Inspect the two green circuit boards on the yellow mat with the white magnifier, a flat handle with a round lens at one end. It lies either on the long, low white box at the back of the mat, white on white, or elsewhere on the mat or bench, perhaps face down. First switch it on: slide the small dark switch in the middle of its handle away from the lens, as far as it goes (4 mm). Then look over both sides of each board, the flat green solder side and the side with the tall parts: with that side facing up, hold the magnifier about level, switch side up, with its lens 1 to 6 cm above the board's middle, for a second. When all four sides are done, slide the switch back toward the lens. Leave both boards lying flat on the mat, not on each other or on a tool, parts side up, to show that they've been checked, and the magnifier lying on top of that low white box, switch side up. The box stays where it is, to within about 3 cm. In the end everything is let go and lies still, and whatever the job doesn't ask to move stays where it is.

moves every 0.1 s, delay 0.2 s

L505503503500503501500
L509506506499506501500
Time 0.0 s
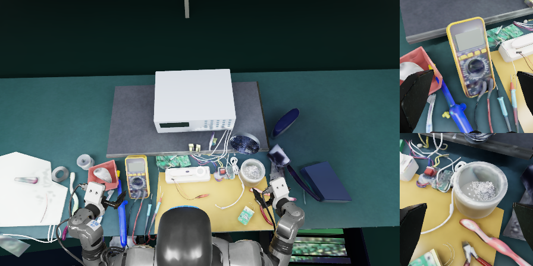C565 R560730307464559572591507540082e556715236 L426715300530560574594494467082e424712239

L519511513499512502487
L527515518498516503487
L522512514499513503493
L524514513498514503486
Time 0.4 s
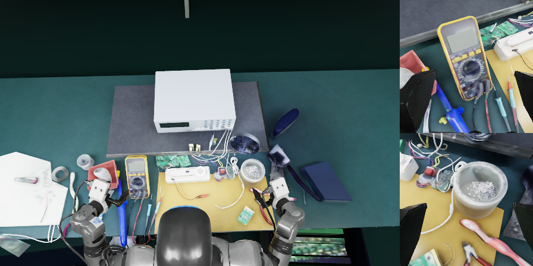C565 R560730307464559572591507540082e556715236 L432719303537562569590494456070e425712241

L527515516499516504486
L526514516499515503492
L527515515499515503491
L530516516498516504492e500497517
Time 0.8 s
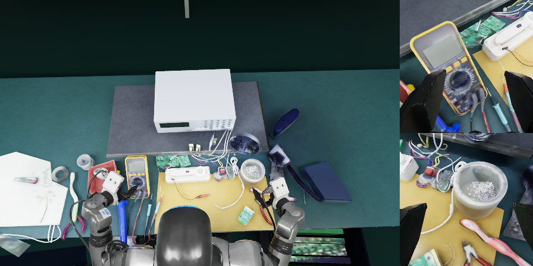C565 R560730307464559572591507540082e556715236 L440724308546565560581497441057e425713246

L527514514499515504495e500496516
L528515513498516504500
L531515515499517504500
L528512514499515503500
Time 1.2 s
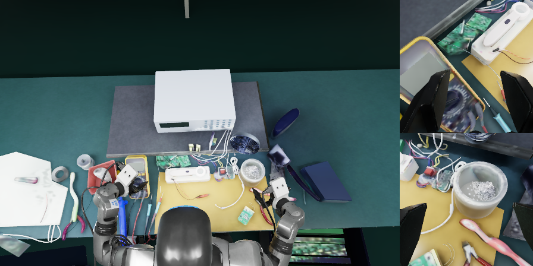C565 R560730307464559572591507540082e556715236 L449729313553568550570498428049e426712252

L528514513499515504500
L530515514499516505500
L527512513500514505500
L528513512499515505500
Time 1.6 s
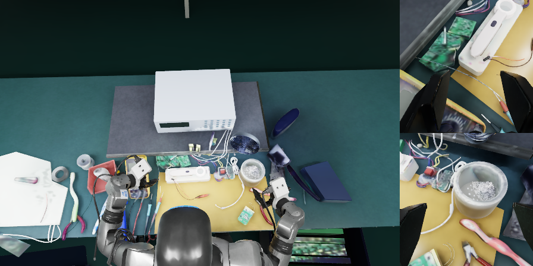C565 R560730307464559572591507540082e556715236 L460734318560571537554498416049e428712260

L531513513499516505500
L528511512499514505500
L528512510499515506500
L529511510499516506500
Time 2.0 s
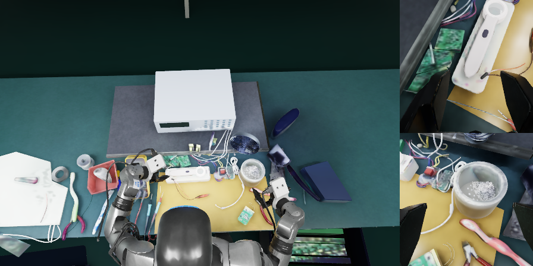C565 R560730307464559572591507540082e556715236 L470739322561575525539499408049e433710269

L527508511500515505500
L523507508500512505500
L520504507500510504500
L518501507501509503500
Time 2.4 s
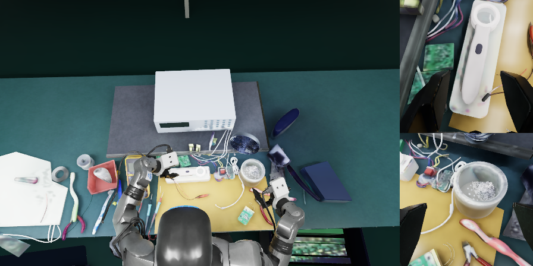C565 R560730307464559572591507540082e556715236 L479744324560579512523498403049e439709276

L515500507501508503500
L513499506502507502500
L511497505502505501500
L509496505502504501500
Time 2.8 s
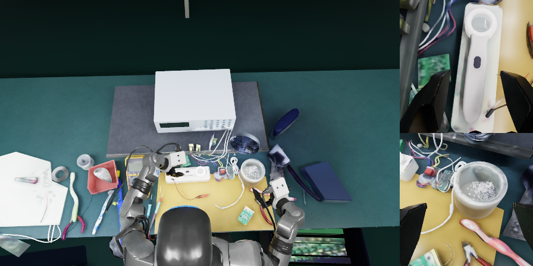C565 R560730307464559572591507540082e556715236 L484746325558582506514497401049e444707280

L509494506502504501500
L510494506502505501500
L510494505502505501500
L509494505502504501500
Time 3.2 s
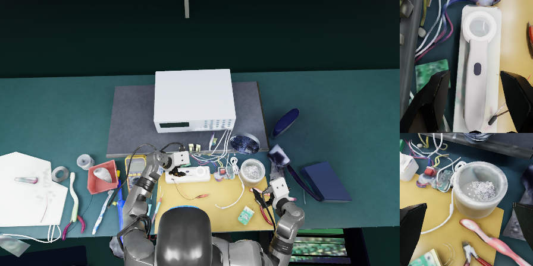C565 R560730307464559572591507540082e556715236 L486747326557582503510496401049e446707281

L507494505503503500500
L506493505503502500500
L505492505503502500500
L504492505503502500500
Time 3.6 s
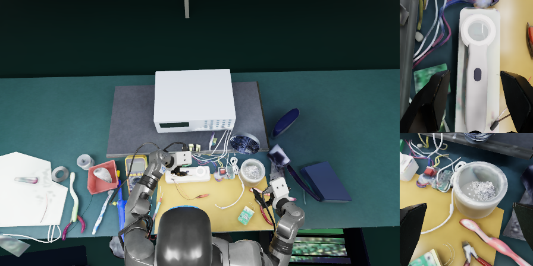C565 R560730307464559572591507540082e556715236 L487748326556583501508496400049e448706282

L504491505503501499500
L505491505503501499500
L504493504
L502495503
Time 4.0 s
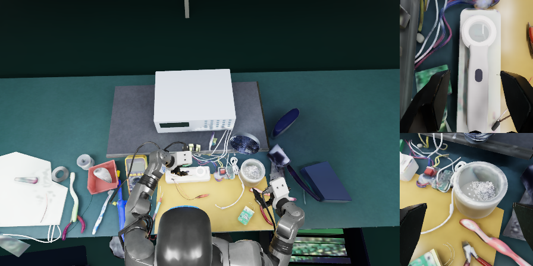C565 R560730307464559572591507540082e556715236 L488747326556583501507497400049e448706283

L501497501
hold
hold
hold
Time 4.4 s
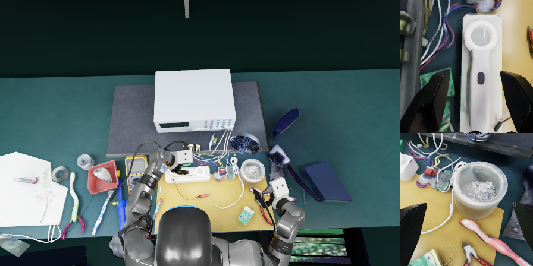C565 R560730307464559572591507540082e556715236 L488746327556583502506499400049e449705283

hold
L500503499500500500460
L500505498500500500460
L499507497500500500466
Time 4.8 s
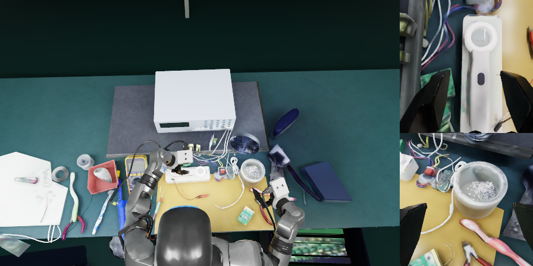C565 R560730307464559572591507540082e556715236 L488746327556583502506498400035e448705283

L500506497500500500485
L500506497
L499506497
L499508496
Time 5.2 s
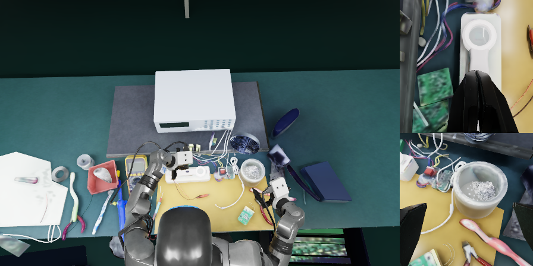C565 R560730307464559572591507540082e556715236 L488747326556583503506499400000e448706282

L499506497
L499506497
L499507497
L499508496
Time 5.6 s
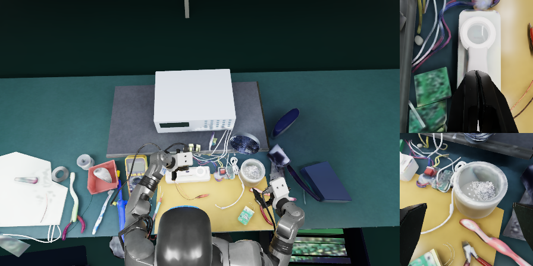C565 R560730307464559572591507540082e556715236 L488749326556583502506499400000e448707282

L499507497
L499507497
L499508497
L499508497
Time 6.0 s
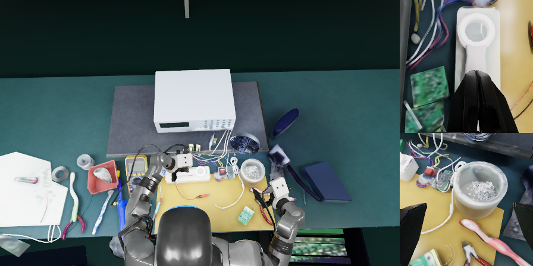C565 R560730307464559572591507540082e556715236 L488750325556583503506499400000e448708281

L499508498
L500508498
L500509497
L500509497
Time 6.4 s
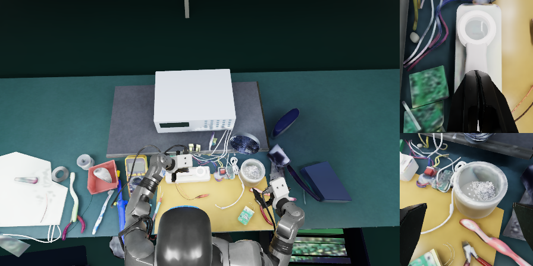C565 R560730307464559572591507540082e556715236 L488752325556582503506499400000e448708281

L500509497
L500509497
L500500500500500500500
hold
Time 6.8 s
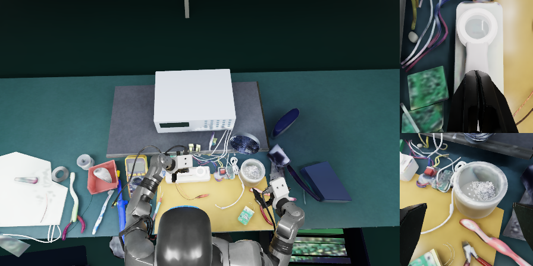C565 R560730307464559572591507540082e556715236 L488753325557582503506500400000e449709281

hold
hold
hold
L495509494497500502500
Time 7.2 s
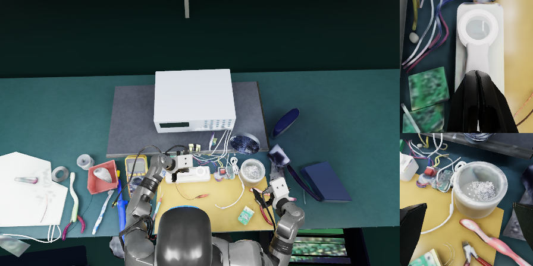C565 R560730307464559572591507540082e556715236 L488753325557582504506500400000e449708281

L490516489494499504500
L487515491494498505500
L484515492494497505500
L484515491495498504500
L485514492495498504500
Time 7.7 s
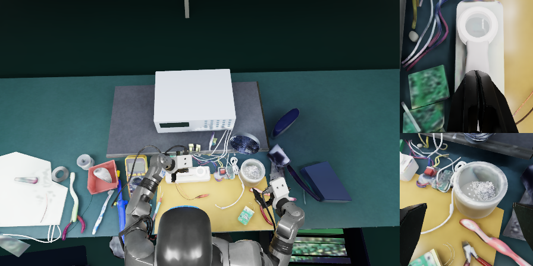C565 R560730307464559572591507540082e556715236 L487753325556583503506500400000e448708281

L486515492495497504500
L487515492495497504500
L493503495497498501500
L498493499499500499500
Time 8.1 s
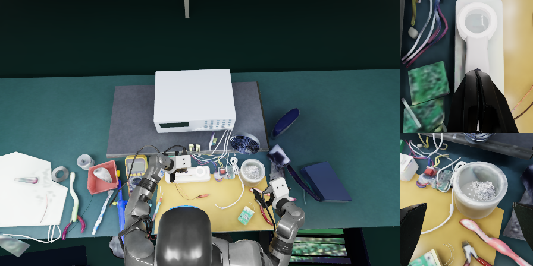C565 R560730307464559572591507540082e556715236 L486753325556583503505500400000e447708281

L500486499499500499520
L503479499500501498520
L504483501501500499540
L506491500500500499530
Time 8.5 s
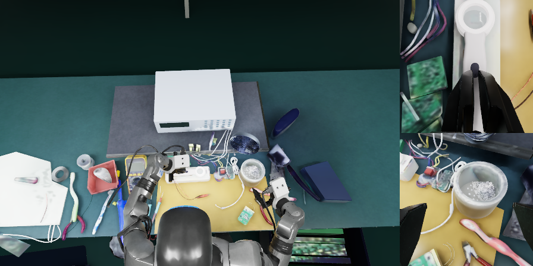C565 R560730307464559572591507540082e556715236 L485750324555583502506498400018e446708281

L505497500500500499517
L503498500
L502499500
hold
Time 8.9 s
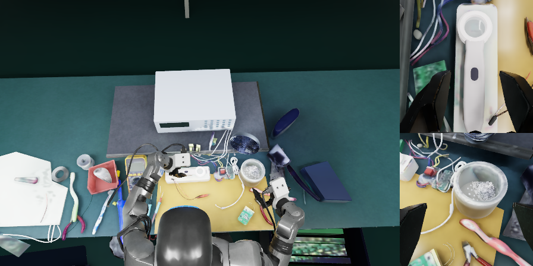C565 R560730307464559572591507540082e556715236 L486748325555583502506499400047e446707281

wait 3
L504505500
L505510501
L504515501
L501517500
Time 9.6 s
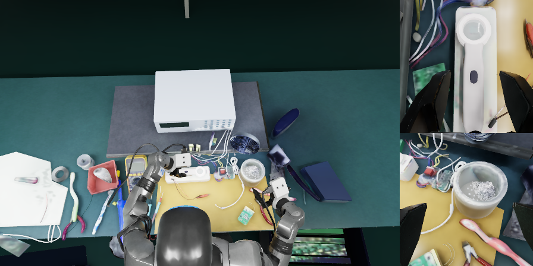C565 R560730307464559572591507540082e556715236 L487748325557582502505499400047e447708281

L500515500
L499514499
L499513499
L499509498
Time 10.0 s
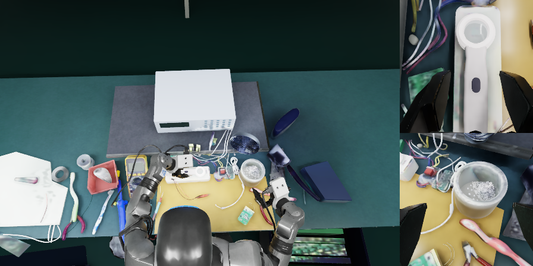C565 R560730307464559572591507540082e556715236 L488752325557582502506499400047e449708281

L498509498499499501493
L498509498499499501493
L498510499
L499510498
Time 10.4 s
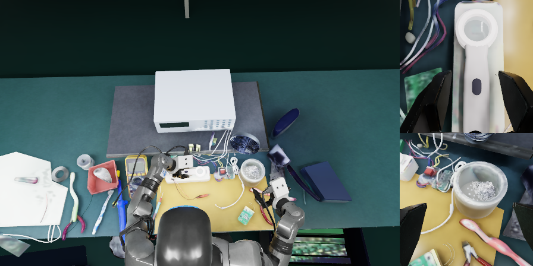C565 R560730307464559572591507540082e556715236 L489754325557582503506499400042e450709281

L498508498499500501490
L498506499499501501490
L498505498499500501494
L499503499
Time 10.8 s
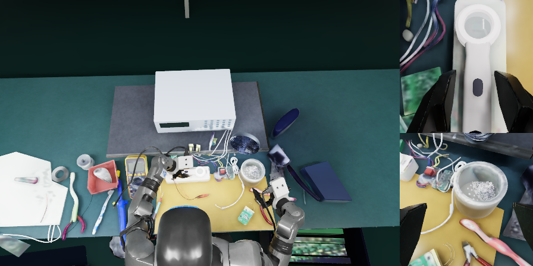C565 R560730307464559572591507540082e556715236 L488756325557582502506498400032e450709281

hold
L498503499
L499502499500500501469
L499502499500500501469
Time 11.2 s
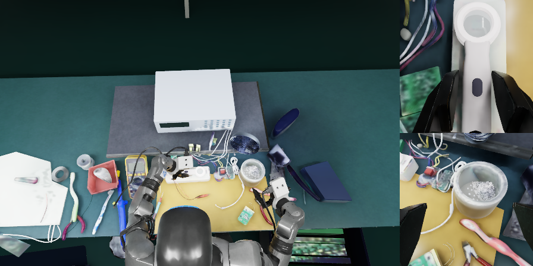C565 R560730307464559572591507540082e556715236 L489757325557582502506498400032e450709281

L499502499500500500475
L499501499500500500475
L499501499500500500475
L499501499
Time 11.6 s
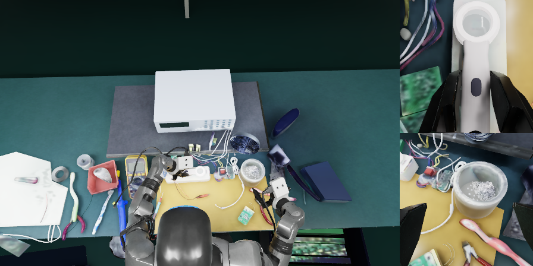C565 R560730307464559572591507540082e556715236 L489757325557582502506499400026e450709281

hold
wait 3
L499496500
L499490500
L499482495500503500490
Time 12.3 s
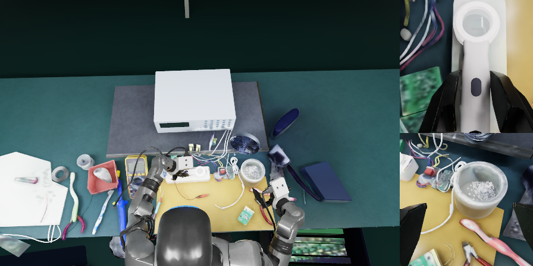C565 R560730307464559572591507540082e556715236 L488757325557582502506499400026e449709281

L501475491501507499490
L501480480502513498490
L499488471502518498490
L498495464502522498490
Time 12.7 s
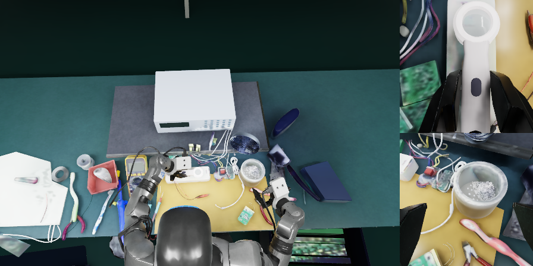C565 R560730307464559572591507540082e556715236 L486752321555583498501497400026e446709279

L500496462502525497490
L502495474502518497490
L501497474502518497490
L500499472502518498490e486495493
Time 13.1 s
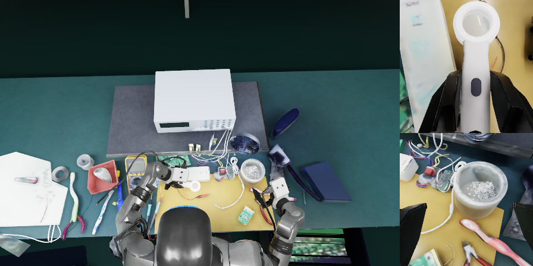C565 R560730307464559572591507540082e556715236 L483753308553583484477496403026e439711274

L499499475501516498490e486493495
L502500477501514498490
L504500481501512497490
L501501483501510497490
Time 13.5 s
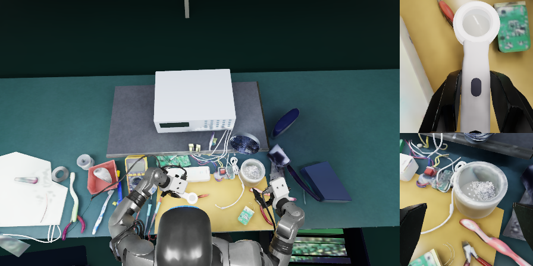C565 R560730307464559572591507540082e556715236 L481754299549583475460496408026e435710271

L501500487501509498490
L501500490501507498490
L501499494501505498490e495493502
L500499495501504499490e495492503
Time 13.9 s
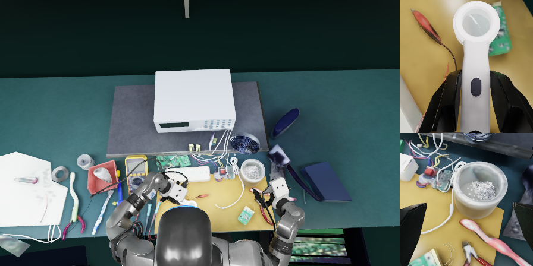C565 R560730307464559572591507540082e556715236 L481756294547583471451497413026e433710270

L503498495500504498490
L505498494501504497490
L503499496501504498490
L502499496501504498490
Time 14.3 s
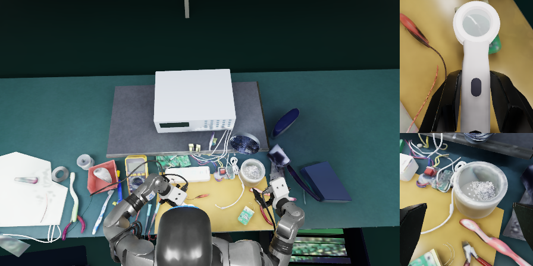C565 R560730307464559572591507540082e556715236 L480757291545583468448496415026e432709270

L502499497501503498490
L502499499
L502498501e498496503
L502497502e499495503
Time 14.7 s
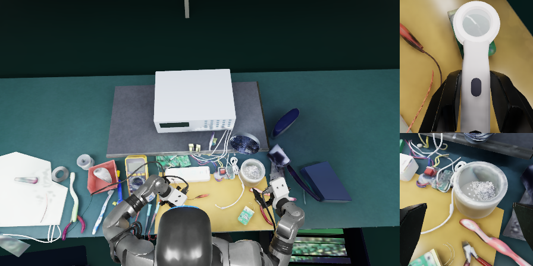C565 R560730307464559572591507540082e556715236 L480757289545583466445496417026e432709269

L503496501
L504496502
L503497503
L502498502
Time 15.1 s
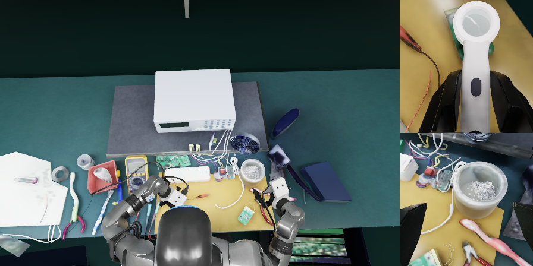C565 R560730307464559572591507540082e556715236 L480757289545583467444497417026e431708270

L501498502
hold
hold
hold
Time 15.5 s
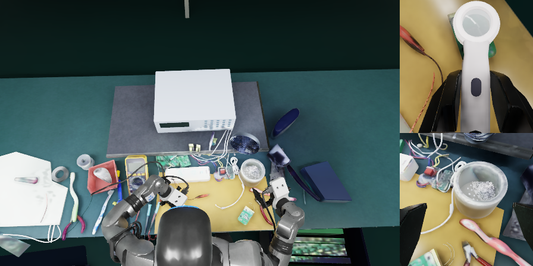C565 R560730307464559572591507540082e556715236 L481757290546583467444498417026e431708270

hold
hold
hold
hold
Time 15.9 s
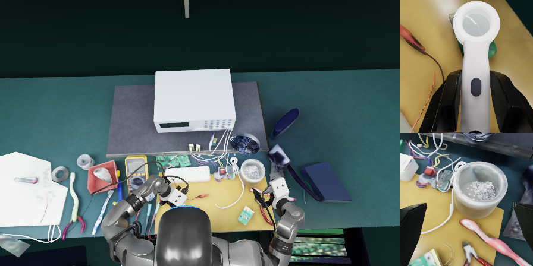C565 R560730307464559572591507540082e556715236 L480757290546583467444498417026e431708270

hold
hold
hold
hold
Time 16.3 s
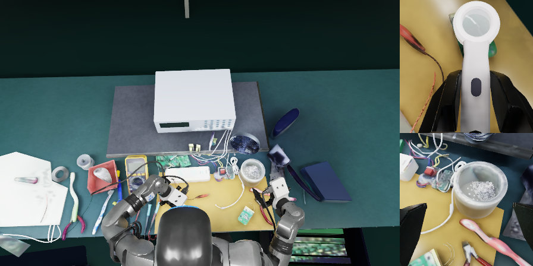C565 R560730307464559572591507540082e556715236 L480756290546583467444498417026e431708270

hold
hold
hold
L501497506500497500490
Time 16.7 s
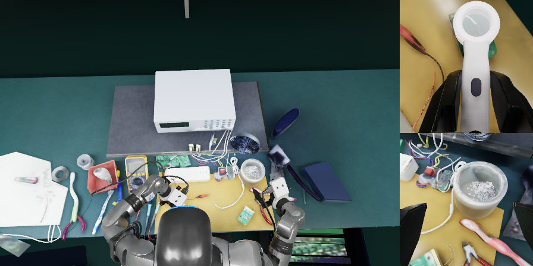C565 R560730307464559572591507540082e556715236 L480756290546583467444498417026e431708270

L502493512500495500490
L505488524500489500490
L508485533500484499490
L506490524499487499490
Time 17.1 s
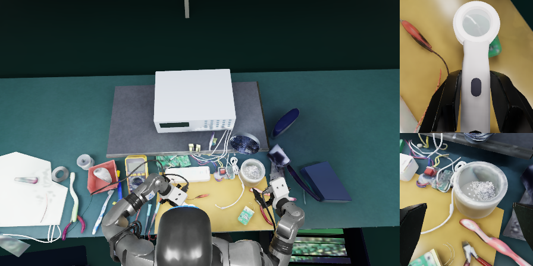C565 R560730307464559572591507540082e556715236 L481754294547583471449499414026e432707272

L505495526499486500490
L507497531500483500490
L509498539500479500490
L508501539499477500490
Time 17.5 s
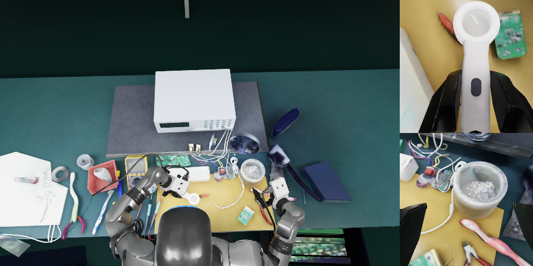C565 R560730307464559572591507540082e556715236 L484751304552583479464499407026e436706275

L507502537499478500490
L505502534499480500490
L503501526500485500490
L503503521500487501490
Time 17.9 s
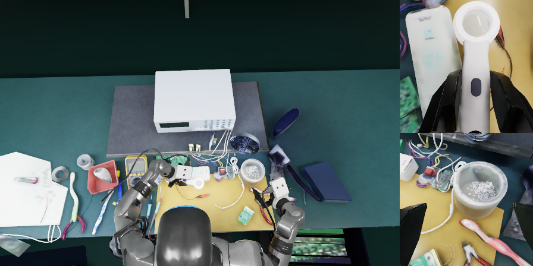C565 R560730307464559572591507540082e556715236 L488752316556583492489498401026e441706279

L503504517500490501490
L503504516500491501490
L500503511500494501490
L499505507500497501490
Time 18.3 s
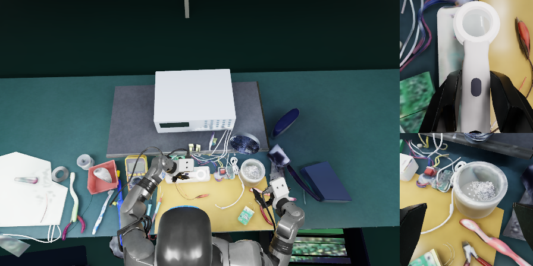C565 R560730307464559572591507540082e556715236 L489753322556583499502497400026e445706281

L500506504
L501506504
L500504503
L500505503
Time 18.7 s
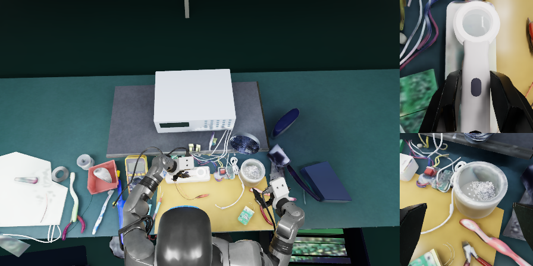C565 R560730307464559572591507540082e556715236 L489755323557582500505496400026e447706282

L500505502
L500505502
L500503501
L501503501
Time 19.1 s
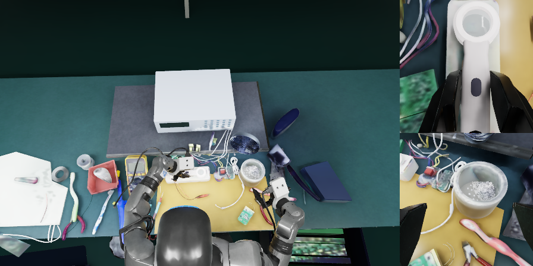C565 R560730307464559572591507540082e556715236 L489756323557582500505496400026e448707282

L501502501
L500502500
L500502500
hold
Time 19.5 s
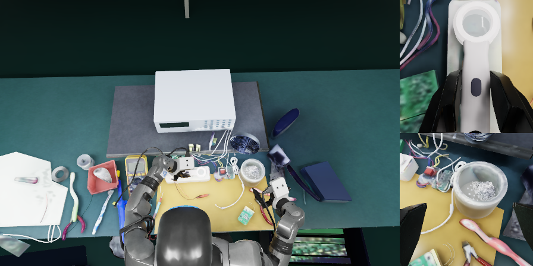C565 R560730307464559572591507540082e556715236 L490757324557582500505497400026e449707282

L499502500
L499502499
L499502499
L499502499
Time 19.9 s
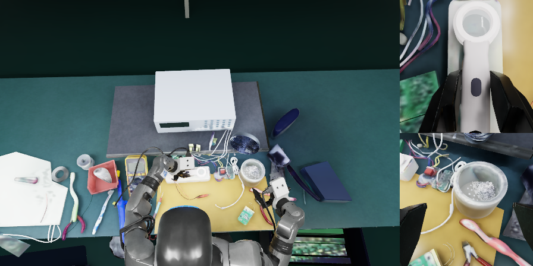C565 R560730307464559572591507540082e556715236 L490757324557582501504498400026e449706282

L499501499
hold
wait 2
L499501500500499500523
L499501500500499500523
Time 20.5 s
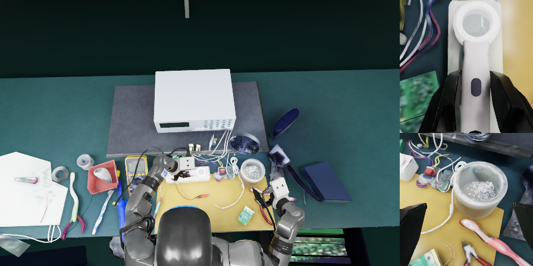C565 R560730307464559572591507540082e556715236 L490757324556583501504498400026e449707282

L500500500500499499518
L502497502
L501497501
L501498501
